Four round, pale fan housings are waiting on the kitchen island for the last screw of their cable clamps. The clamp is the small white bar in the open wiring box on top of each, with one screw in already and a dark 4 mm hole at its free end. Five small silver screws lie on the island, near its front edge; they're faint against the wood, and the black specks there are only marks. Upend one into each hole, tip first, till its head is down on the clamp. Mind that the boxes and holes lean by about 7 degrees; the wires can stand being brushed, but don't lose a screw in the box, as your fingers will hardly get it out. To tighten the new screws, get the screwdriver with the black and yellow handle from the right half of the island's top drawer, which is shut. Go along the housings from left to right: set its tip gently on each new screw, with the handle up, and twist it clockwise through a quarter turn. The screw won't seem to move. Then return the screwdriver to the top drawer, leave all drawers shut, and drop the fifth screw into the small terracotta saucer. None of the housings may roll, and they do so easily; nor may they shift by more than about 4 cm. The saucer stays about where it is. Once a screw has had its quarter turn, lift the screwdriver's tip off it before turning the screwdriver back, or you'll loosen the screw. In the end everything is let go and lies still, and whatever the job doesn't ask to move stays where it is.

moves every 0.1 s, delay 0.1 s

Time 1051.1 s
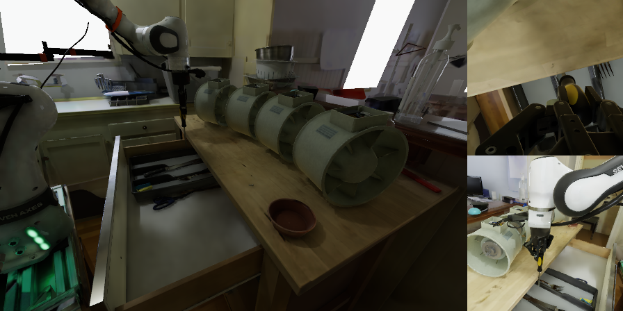C527 R446557466502600500519499402025e379452373

R494499498
R493499498
R493499498
R493499498
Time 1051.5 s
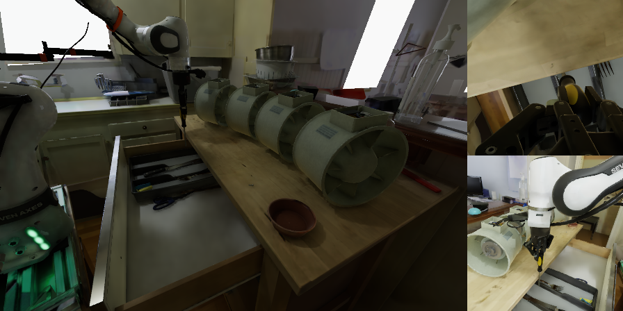C527 R446557465501600500518499402025e379452373

R495499499
R496499499
R497499499
R498500499
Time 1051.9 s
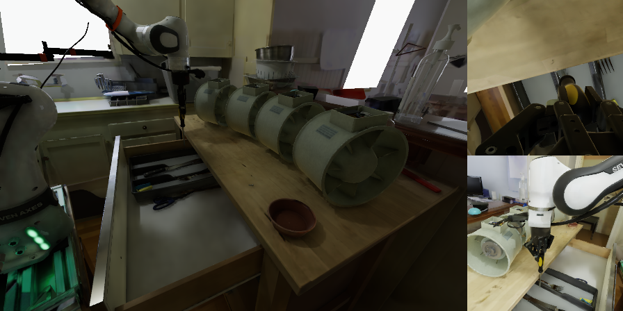C527 R445557465500600500519500402025e379452373

hold
R499502498
R500502498
R500502498
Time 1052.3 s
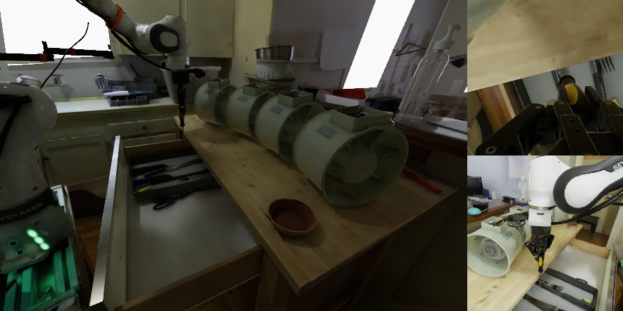C527 R445556465500600500519500402025e379452372

hold
hold
hold
R495492498
R489485495
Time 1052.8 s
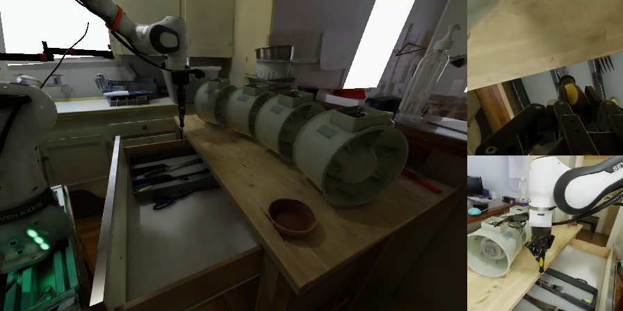C527 R445557465499600500519500402025e379452371

R484478492
R480474489
R484480490
R490488492
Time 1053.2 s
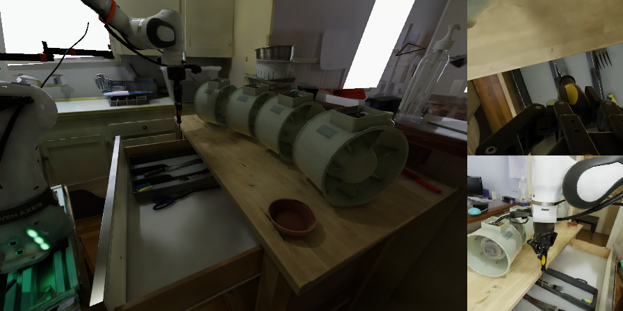C527 R441551464500600500521500402025e381450366

R496495493
R500499495499503499490
R501501496498503498490
R501500498498503497490
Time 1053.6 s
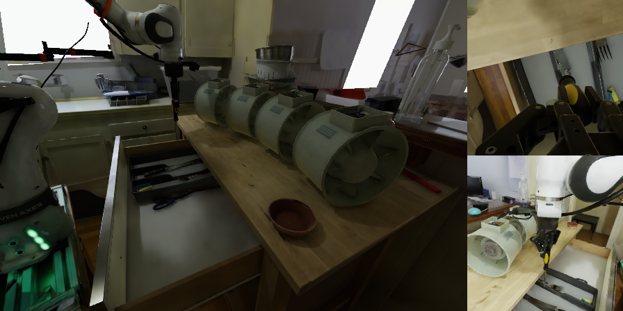C527 R439549463498600502521502402025e384448361

R500500499498502498490
hold
hold
R503499499
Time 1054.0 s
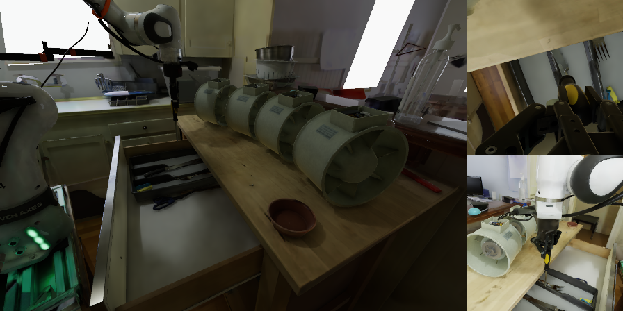C527 R438549462500600500519500402025e383448361

R503499500
hold
hold
hold
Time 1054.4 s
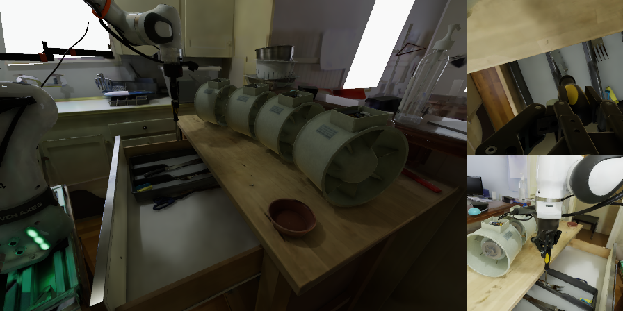C527 R439549462500600500518500402025e383448361

hold
R502495502501499501490
R503491504502499502490
R506482505503499505490
R508473506505499509490
R512460507508499514490
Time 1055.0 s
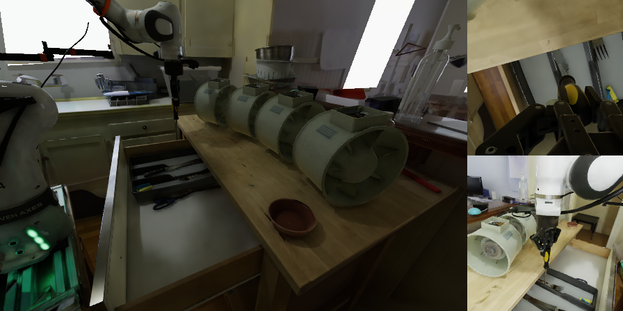C527 R439546463498600501518501402025e384448361

R516450507510499516490
R518444503512499517490
R518441499512499516490
R515441493512500514490
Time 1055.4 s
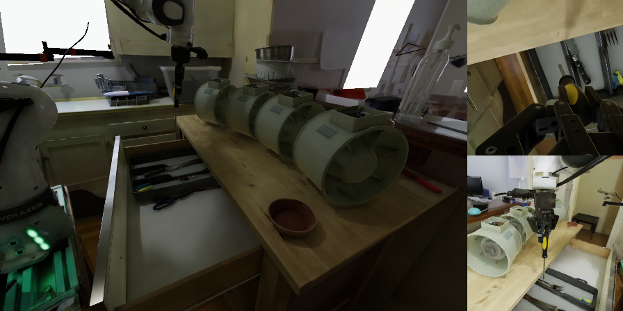C527 R443532463482598510516513402025e386448360

R512441489512500512490
R509441485510502508490
R507441482509503504490
R507440480506506499490
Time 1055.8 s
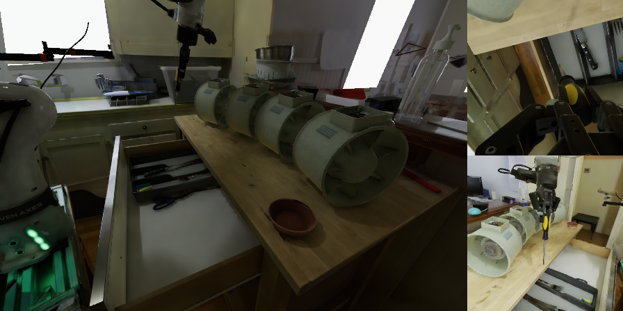C527 R448515460473595519513523403025e390448355

R508440478503508495490
R508439481501510492490
R510440483499511489490
R513442489497512486490
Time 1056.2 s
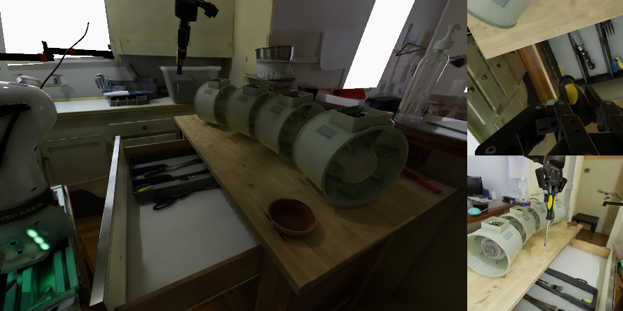C527 R452498453480596522506524403025e394447343

R515444494495512485490
R516452500494511485490
R516459503494510486490
R515472506494508489490
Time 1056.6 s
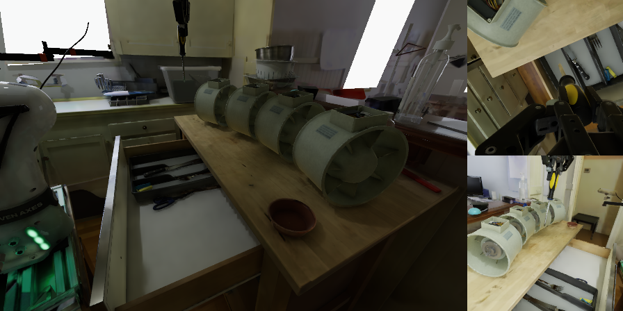C527 R456481450495598520498520402025e394447341

R513480507495507491490
R511490506496505493490
R509495505497503495490
R507498503498502497490
